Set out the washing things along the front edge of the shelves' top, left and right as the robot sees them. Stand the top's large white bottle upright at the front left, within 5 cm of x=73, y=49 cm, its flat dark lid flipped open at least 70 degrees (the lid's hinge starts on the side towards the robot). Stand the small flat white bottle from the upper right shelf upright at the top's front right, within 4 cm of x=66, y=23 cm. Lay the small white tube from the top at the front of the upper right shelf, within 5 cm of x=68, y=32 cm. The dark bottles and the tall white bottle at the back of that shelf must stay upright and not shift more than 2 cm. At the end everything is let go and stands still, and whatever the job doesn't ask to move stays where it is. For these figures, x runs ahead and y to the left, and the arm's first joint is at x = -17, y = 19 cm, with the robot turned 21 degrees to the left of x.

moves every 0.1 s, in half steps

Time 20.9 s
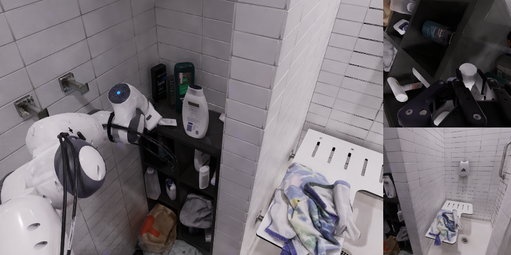C539 R467689490520578560500439579027e435609342

R490510395496492501490
R492518388496488501490
R490516410497490503490
R492530419497484503490
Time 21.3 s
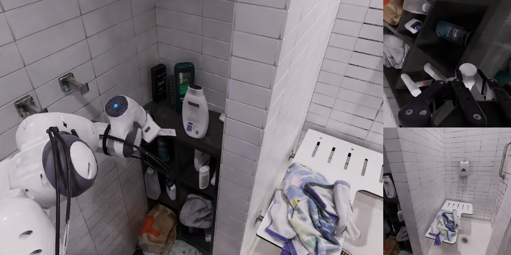C539 R467692477520578559497440580027e434600337

R499544430497480503490
R507558434499476504490
R511544451499480504490
R520546468501478502490
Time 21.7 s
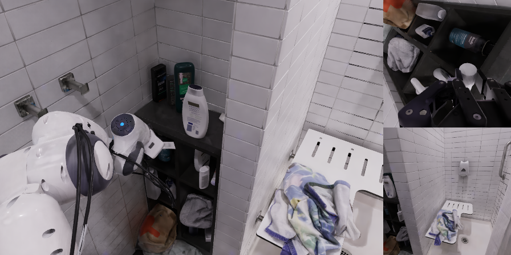C539 R467702468513579560490441580027e442596337

R524550481501476502490
R526564489501474502490
R528552495502480501490
R534558501502480499490
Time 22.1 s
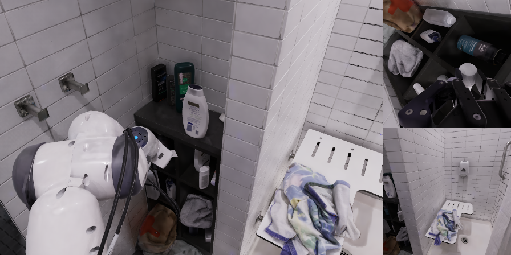C539 R469711464505580560482441579027e456597339

R533570507501478498490
R534586509501474498490
R532576512504480499490
R538580517504480499490
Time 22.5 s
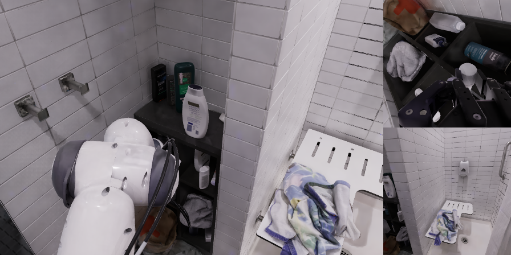C539 R471722462498580560472442577027e469602342

R539582520504480499490
R540590524504478499490
R538574527506484500490
R543578528506484500490
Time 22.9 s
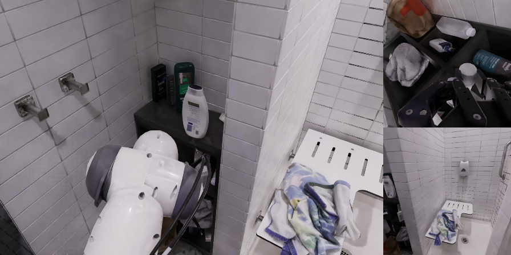C539 R474733461492580559464443574027e481611344

R543582528506484500490
R544588525506484500490
R542578526504486501490
R542572524504490501490
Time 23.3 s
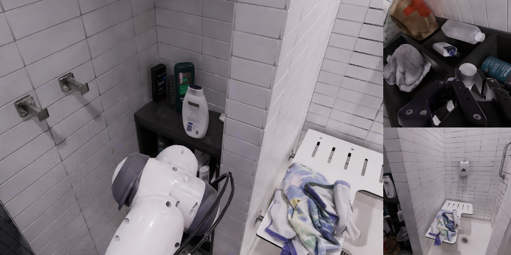C539 R477744461487580559458442570027e490621345

R538564525504492501490
R534556524504494501490
R533550522502494501490
R532544520
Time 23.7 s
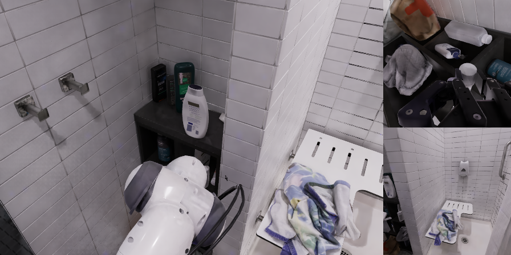C539 R479751462484579559456441568027e494628346

R532538520
R532534518502496499490
R530532517
R529530515
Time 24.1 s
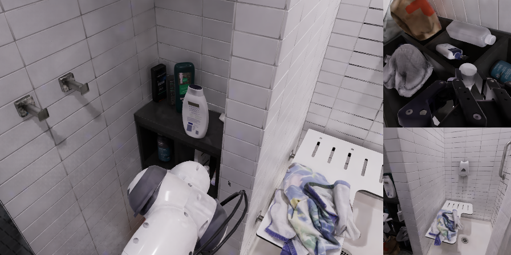C539 R480755463484579559455441567027e495632346

R530532512500496500490
R530526512
R528522513
R528516513
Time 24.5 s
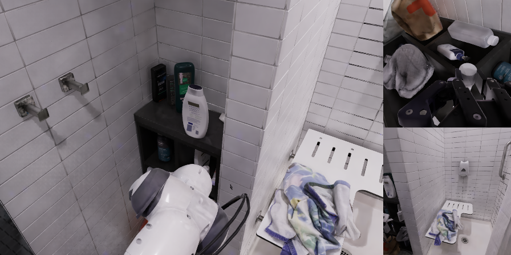C539 R480757463483579559454441566027e496635346

R526514512
R524512512
R524512512
R524512510
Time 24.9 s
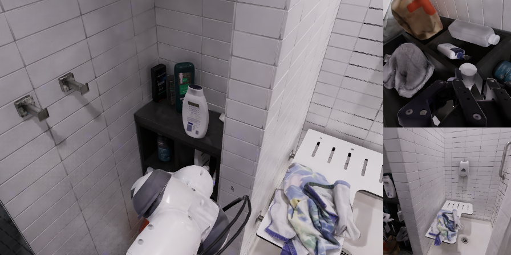C539 R482757464483579559453441566027e496636346

R516510506
R507506504
hold
R494498502
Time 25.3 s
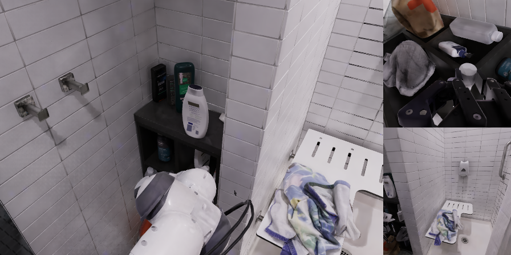C539 R484759464483579559454441566027e497638345

R496496499
R498496499
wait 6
R508502508
R518504520
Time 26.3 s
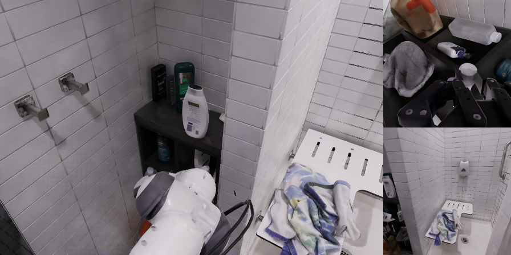C539 R483758465482579559454440566027e497638345

R531510537
R541516551
R547522558500504500490
R548530561502508499490
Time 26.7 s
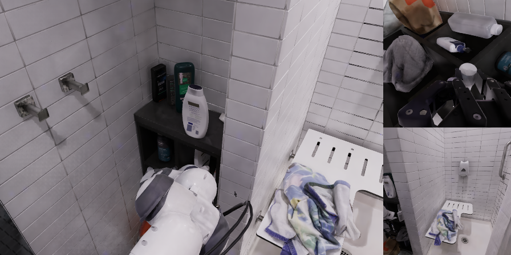C539 R488758470482579558454441566027e496641346

R544532556502514499490
R540532553502518499490
R536530548502524501490
R533526545502528501490
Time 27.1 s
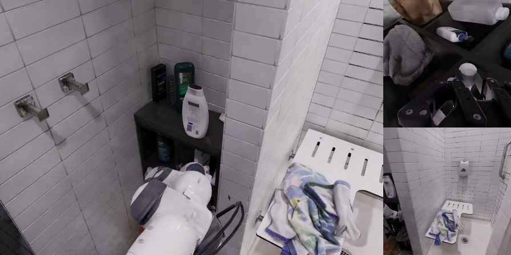C539 R494760476487579560457441569027e492647348

R526522534501524502490
R525520530501524502490
R523520525501522502490
R525522522501522502490
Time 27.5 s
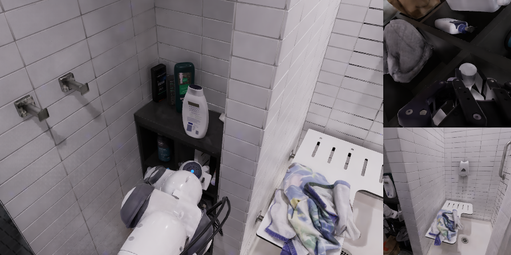C539 R497762480493579561463441572027e487650350

R521520517501516502490
R518522514501514504490
R520524511501514504490
R520528511501516504490
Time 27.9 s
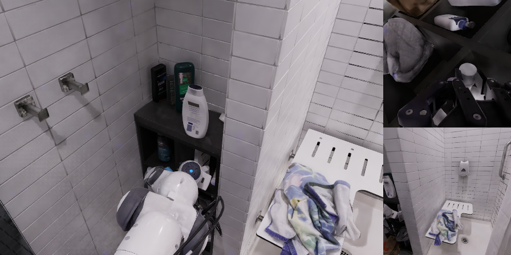C539 R498763482495579561467441574027e485653351

R519528509501516502490
R513524509502512501490
R508522506501510502490
R509520504501508502490
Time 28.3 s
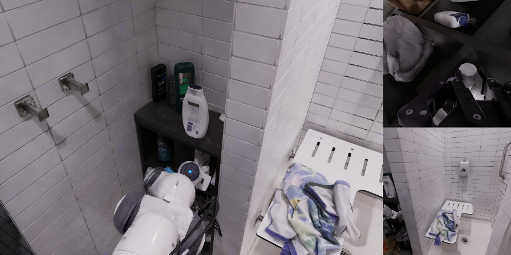C539 R499764483497579561468441574027e483656351

R511518501501508504490
R510516499501508504490
R510516499501508504490
R508516498501506502490
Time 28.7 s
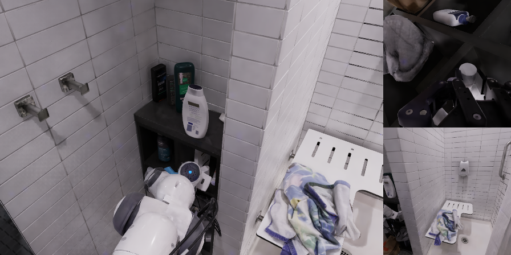C539 R500764483498579562470441575027e482657351

R503516497
R503514495
R500512494
R502512493
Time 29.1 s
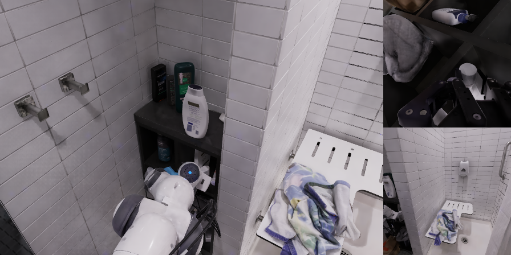C539 R500765484498578562471440575027e482659351

R502510491
R502510491
R502508491
R502508491
R500508492
R500508494
R500508494
R500506494
R498506494
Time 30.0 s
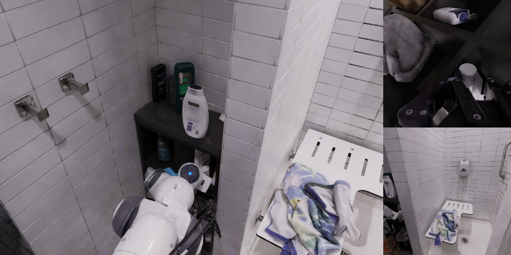C539 R500766483499578562471440575027e482659351

R498504494
R497502497
R497502497
R497502497
R497502497
R497502497
R497502497
R497502497
R497502497
R497502497
R497494497
R497488497
R497488497498498501524
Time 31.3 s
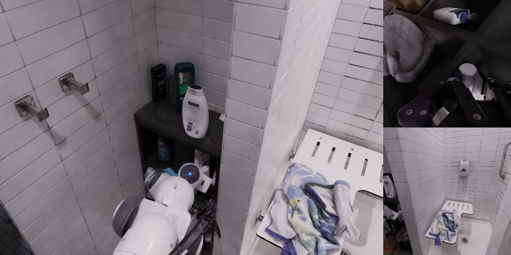C539 R500766483499578562472440575027e482659351

R497488497498498501524
R497488497498498501524
R499488496498498501515
R503490495498498501506
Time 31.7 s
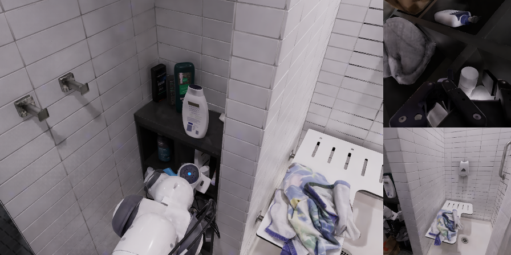C539 R499767482498579561472441576051e482658351

R506484500
R508470512
R504468515
R499472513
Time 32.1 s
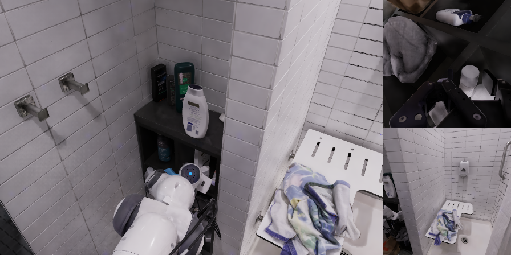C539 R500767482498579561473441576051e482658351

R498484507
R496496501
R496504499
R497498488
